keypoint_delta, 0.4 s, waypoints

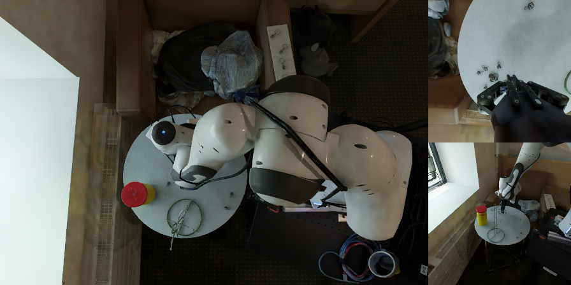R -142 1056 132, -1 100 -2, 15 -1 -99, 12. Camera 1011, 0 99 15, 100 0 0

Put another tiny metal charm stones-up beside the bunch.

R490522502506499492501500515
